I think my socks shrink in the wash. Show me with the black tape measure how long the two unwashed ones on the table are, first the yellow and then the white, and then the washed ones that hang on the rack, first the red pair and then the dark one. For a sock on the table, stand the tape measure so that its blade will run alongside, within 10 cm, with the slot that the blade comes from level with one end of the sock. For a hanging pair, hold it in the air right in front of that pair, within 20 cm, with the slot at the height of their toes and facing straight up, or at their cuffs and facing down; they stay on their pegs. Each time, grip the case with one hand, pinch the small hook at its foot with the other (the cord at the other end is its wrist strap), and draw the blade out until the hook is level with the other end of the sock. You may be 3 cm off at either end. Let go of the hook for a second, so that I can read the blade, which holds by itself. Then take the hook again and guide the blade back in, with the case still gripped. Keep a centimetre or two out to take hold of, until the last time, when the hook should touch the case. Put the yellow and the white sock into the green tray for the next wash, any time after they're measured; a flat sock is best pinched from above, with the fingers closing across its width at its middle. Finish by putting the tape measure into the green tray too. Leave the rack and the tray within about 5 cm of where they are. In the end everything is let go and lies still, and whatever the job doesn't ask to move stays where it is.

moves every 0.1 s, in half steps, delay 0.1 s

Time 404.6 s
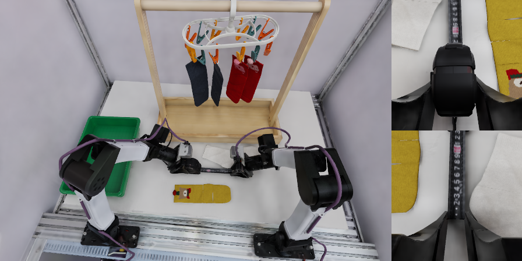C556 R534718342416554507507499600021 L493713350584553489489498401044

R577496470493492488490 L494504498
R579496472493492488490 L494506498
R583498474493492488490 L494506498
R581500478493494488490 L494506498
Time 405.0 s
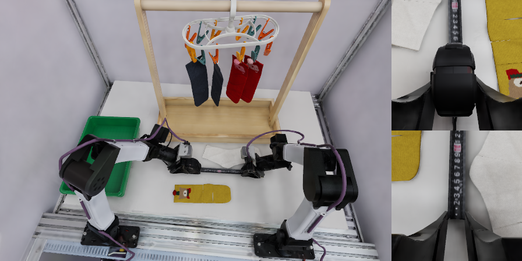C556 R545717341418557506507499600021 L493713350584552489489498401044

R573500480493494490490 L494506498
R565500485495496490490 L494506498
R547500485495496490490 L494506500
R542500490495498490490 L494506498
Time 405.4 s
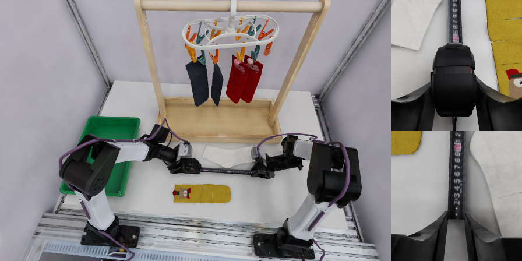C556 R555717340419558506507499600021 L493713350584552489489498401044

R538500492495498490490 L494506498
R538500494496498492490 L494506498
R538500496496500492490 L494506498
R536500498496500492490 L494506498
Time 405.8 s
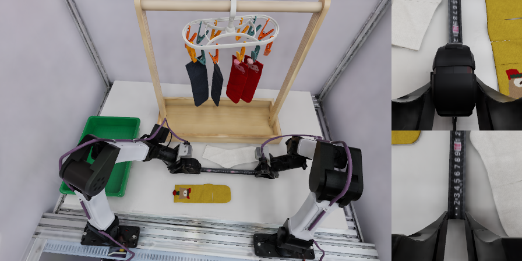C556 R558717340420559506506499600021 L493713350584552489489498401044

R532500498498500492490 L494506498
R532500500498502492490 L494506498
R532502502498502492490 L494506498
R532500502498502492490 L496506498
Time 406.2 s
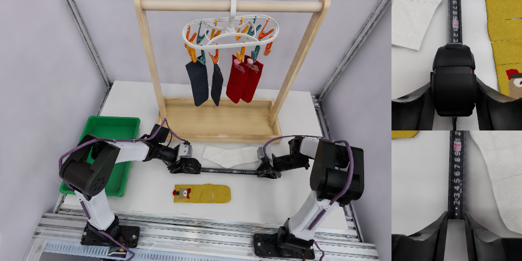C556 R561717340420560506507499600021 L493713350584552490489498401044

R528502503498502492490 L496506498
R524502503498502492490 L496504498
R522502503498502492490 L496504498
R522502503498502492490 L496504498
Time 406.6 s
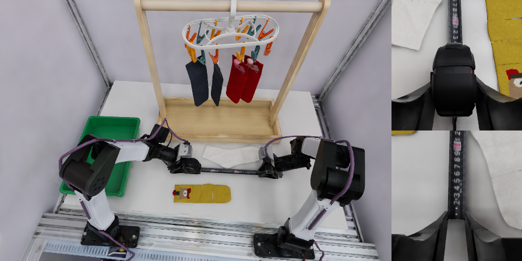C556 R562717340420560506507499600021 L493713350584552490489498401044

R520502503498502492490 L496504496
R518500503498502494490 L496504498
R512502503 L496506496
R508502504 L498504496
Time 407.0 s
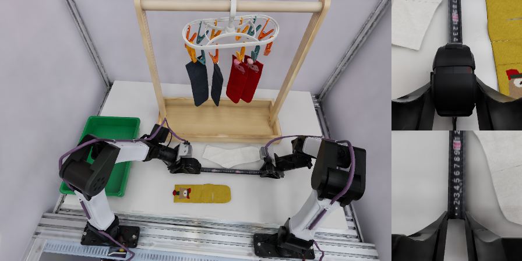C556 R564717340422562505507500600021 L493713350585552490489498401044

R504502502 L498506496
L496506496
L496506498
R502500502500502500531 L496504498
R500500502500502500531 L496504496
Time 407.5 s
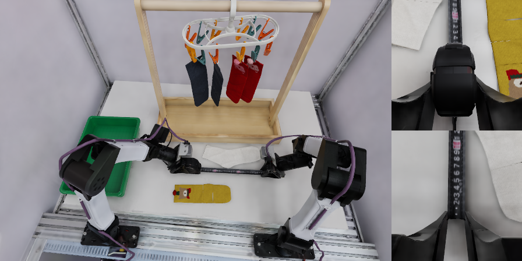C556 R564717340422563505507500600022 L493713350584552490489497401044

R500500502500500500529 L496504496
R488498497 L498504496
R484496495500496506500 L496504496
R484494495502496506500 L496504498
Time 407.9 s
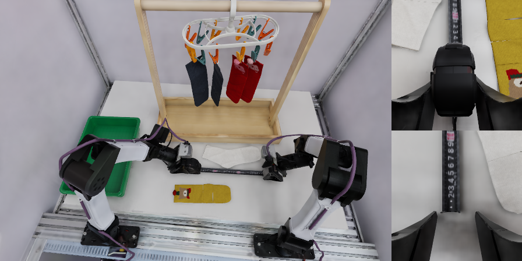C556 R567718341424565507509501600051 L493713350584553490489498401044

R486494495502498506500 L496504498
R486494495500498506500 L498504496
R486494495500498506500 L498504496
R488494495 L498504496
R492496494 L496504498
R496498494 L496504498
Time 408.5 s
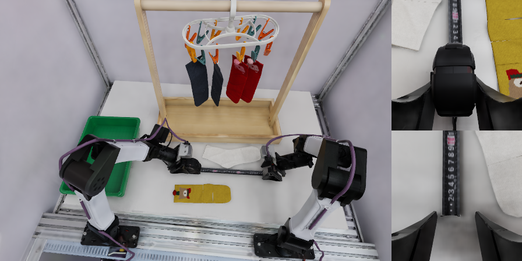C556 R565717341423564507509500600051 L493713350584553490489498401044

R498498494 L496504498
R500500494 L496504496
R500500496 L496504496
L498504496
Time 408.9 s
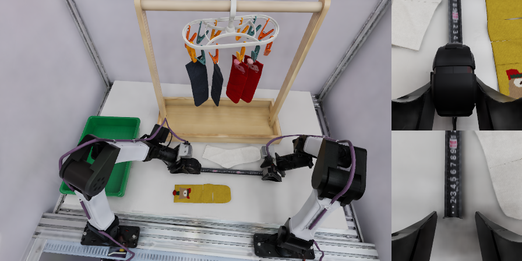C556 R565717340422563506508501600051 L493713350584553490489498401044

L498504496
L498504496
L496504498
L496504498
L496504498
L498504496
L498504496
R502498502502500498460 L498504496
R502498502502500498460 L496504498
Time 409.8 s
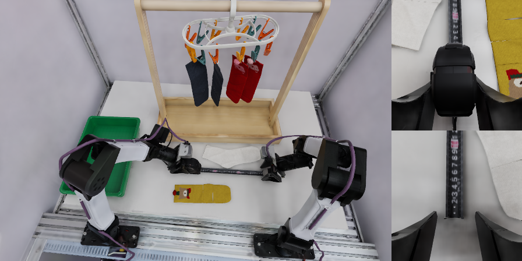C556 R565717340422563506508501600046 L493713350584553490489498401043

R502498502502500498460 L496504498
R502498504502500498479 L496504496
R502498504502500498479 L498504496
R502498504502500498479 L498504496
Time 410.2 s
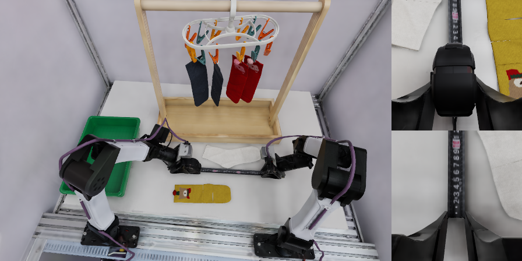C556 R564717340422562506508501600021 L493713350584553490489498401044

R495498512502504500490 L498504496
R489498521504508502490 L496504496
R467498528504510504490 L496504496
R450498533504510508490 L496504496
R430498534505510510490 L498504496
R418496534505510514490 L498504496
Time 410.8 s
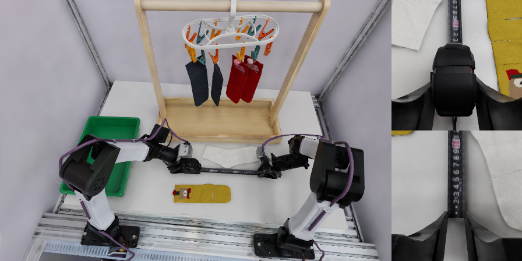C556 R560717340422563506508501600021 L493713350584553490489498401044

R412496535505510516490 L498504496
R408492535505510518490 L496504496
R410490535505508520490 L496504496
R410488533505508522490 L496504496
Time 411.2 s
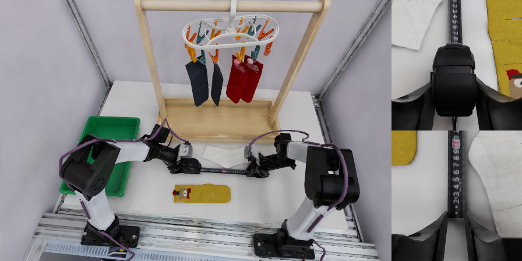C556 R548718341422562506508501600021 L493713350584553490489498401044

R410488533505508522490 L496504496
R410488531505508522490 L496504496
R410488531503508522490 L496504496
R411488531503508520490 L496504496
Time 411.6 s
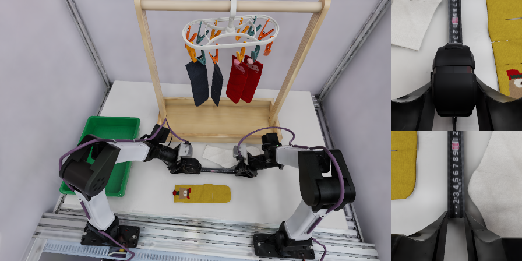C556 R536718342419558507509500600021 L493713350584553490489498401044

R413490529501508518490 L496504496
R411490529501508516490 L496504496
R407492525499506514490 L498504496
R409494523499504514490 L498504496
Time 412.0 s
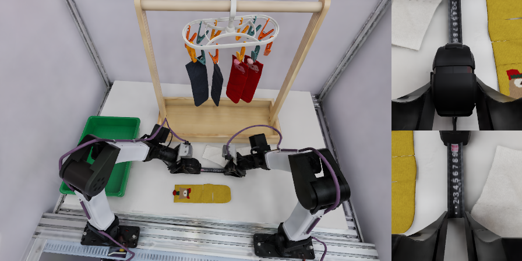C556 R524718343417556509510500599021 L493713350584553490489498401044

R427494522499504514490 L498504496
R437494519499502512490 L498504496
R445496517499502510490 L498504496
R447496515499500510490 L498504496
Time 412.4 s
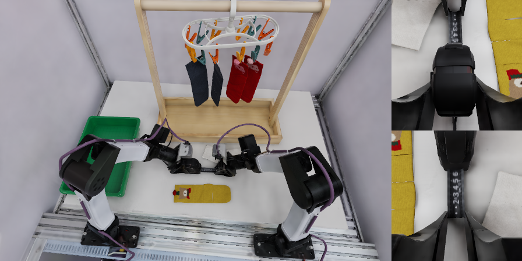C556 R515718343416554509510499599021 L493713350584553490489498401044

R449496515496500508490 L498504496
R459496514496500508490 L498504496
R461498512496498508490 L498504496
R462498510496498508490 L498504496
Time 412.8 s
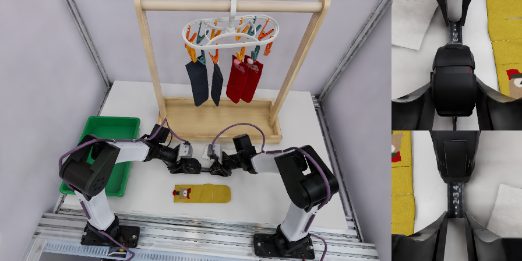C556 R511718344416554509510499599021 L493713350584553490489498401044

R460498510496498508490 L498504496
R458498510498498508490 L498504496
R462498508496498508490 L498504496
R464498508498496508490 L498504496
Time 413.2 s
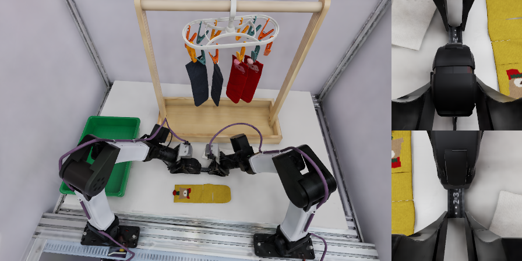C556 R509718344416554509510499599021 L493713350584553490489498401044

R468500508496496506490 L498504496
R472498507496496506490 L498504496
R474500507496498506490 L498504496
R476500507496498506490 L498504496
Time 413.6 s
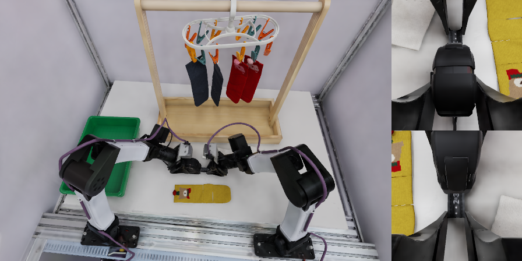C556 R507718344416554508509499600021 L493713350584553490489498401044

R476500507498498506490 L498504496
R476500507498498506490 L498504498
R480500507498498506490 L498504498
R488500507498500506490 L498504498
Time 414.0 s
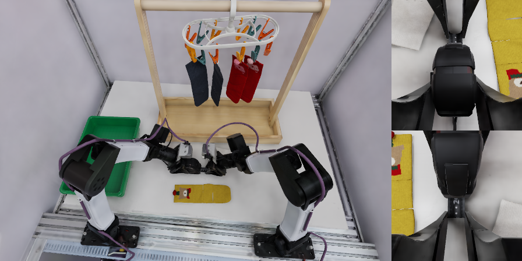C556 R506717344415553507508500600021 L493713350584553490489498401044

R496500506 L498504498
R498500504
R498500504
R500500504498502502523 L500502498498500500529
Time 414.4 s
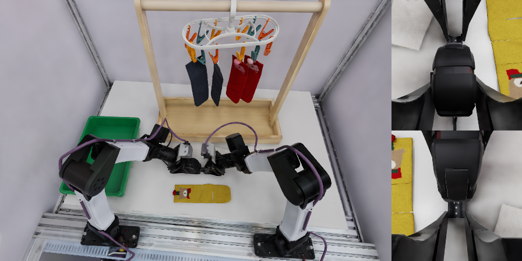C556 R505717344415552507508500600021 L493713350584553490489498401044

R500500506498502502523 L500502498498500500529
R500500506498502502522 L500502498498500500528
R502502508 L509488510506500494500
R506502508 L515476519509502489500
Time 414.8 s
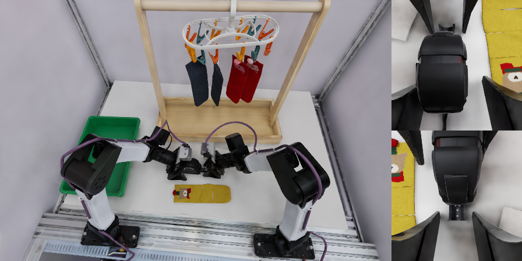C556 R504717344414550505508503600043 L490717347582556487490492401072

R506502506 L515474519509502489500
R506502506 L515476517509502489500
R516502491502496496500 L508470506502502494500
R527502479498492494500 L502466492494502498500
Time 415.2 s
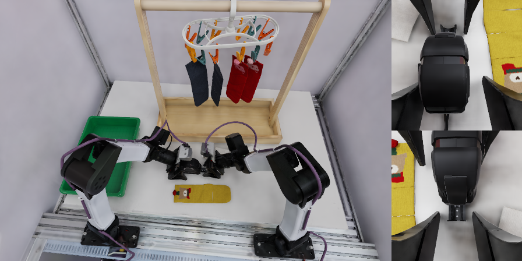C556 R504717344414550505508503600043 L491717348582556488490493401072

R551486477496494496500 L497440490492500502500
R571470476494496496500 L496412494492498504500
R589446487496506500500 L498386506498492508500
R594428493500512506500 L498380508503488514500
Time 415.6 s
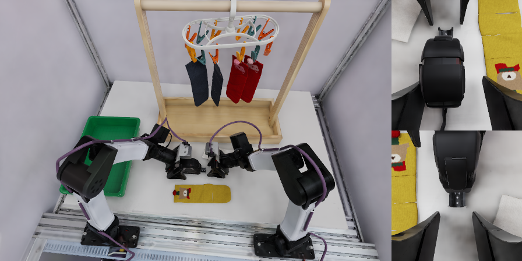C556 R510715344415552505508503600043 L490711347581557487490491401072

R590426491501516510500 L496412496499486524500
R583436486499520512500 L493444484496482534500
R567454478495518512500 L493472476492484534500
R565458475495520512500 L490488470490482541500
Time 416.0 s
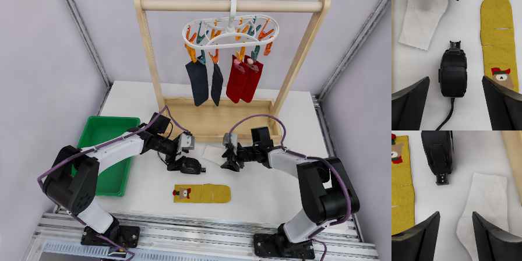C556 R524703348414547518520499598043 L491697349578562492494495400072

R565454475495524514500 L490488470494480542500
R563456475495524514500 L495484474496480540500
R565452475495526514500 L497480472498480540500
R565452475495528516500 L493480472498478540500
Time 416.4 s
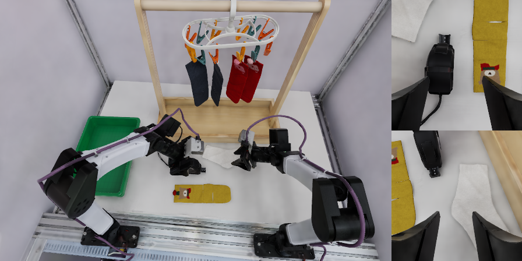C556 R534696349415542531533497594043 L492698344566575493499492400072

R561462473491526517500 L491480476500478538500
R562462469493528516500 L493482474500480540500
R560460469493528518500 L491484472500478542500
R554466467493526518500 L491486476500480540500
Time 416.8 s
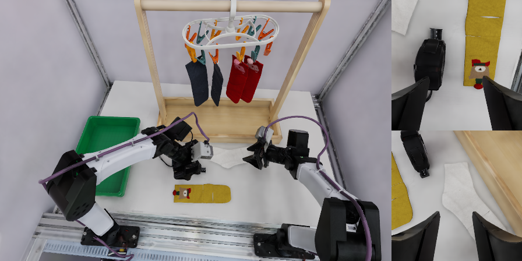C556 R545687349419536546548496588043 L493696339553585496505492400072

R556462467495528518500 L493494474498480542500
R558464467495528518500 L493500474496480544500
R552472467493526518500 L493502476498480540500
R554468465495526518500 L503500478500482536500
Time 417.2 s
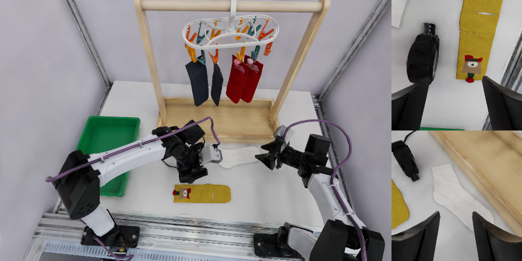C556 R556679348426529560562496578043 L496694335539592498510494401072

R552470463495528520500 L509502479504482534500
R546476464495526520500 L511500485504484530500
R550474463497528518500 L515516487503486526472
R552472465499528518500 L513528487503488522472
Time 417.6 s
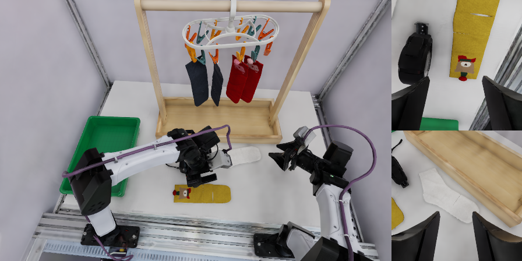C556 R567671346435522573574496567043 L499695331528596500514496401068

R548478469497526516500 L509530489505490520480
R542482470499524516500 L507544486503492518500
R531488472499520514500 L505548486503492516500
R531490474499518512500 L505552488503492514500
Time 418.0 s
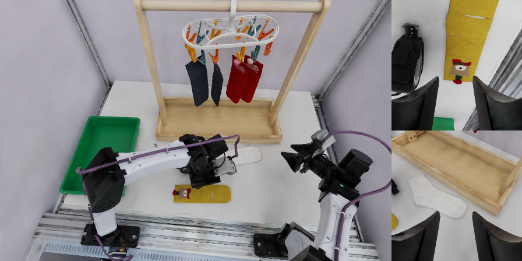C556 R576665343447517583584497555043 L501701328520598499515496401044

R517500481497512510500 L500544492503492512500
R509506485497508510500 L493544490503494514500
R503510488495504510500 L487542491503494514500
R503510488496506508500 L487542491503496514500
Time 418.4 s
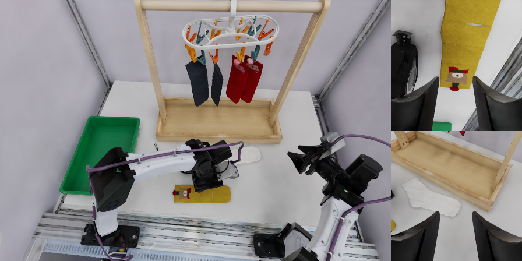C556 R580662341452515587587498549043 L503706327518598499516496401044

R503510490496506506500 L485542489501496516500
R501510490496504506500 L485538489501496514500
R504510492496504506500 L485532491501496514500
R504514492496504506500 L485528491501496512500
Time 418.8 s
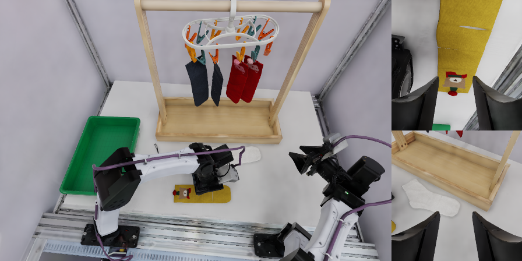C556 R581662340454514588588498547043 L503710326515599498515496401044

R500514494496502506500 L483528491501496514500
R498514494496502506500 L483530491501496514500
R498514494496502504500 L481528491503496514500
R498514494496502504500 L481522491503496512500
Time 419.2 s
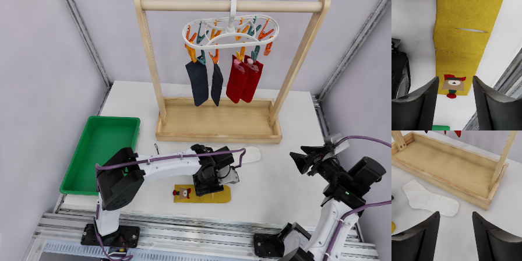C556 R581662340454514588589499546043 L503712325514599498515496401044

R498512494 L484516493503494512500
R500510496 L484514497503494510500
R500506498 L484512497503494510500
R500504498 L484512497503496510500
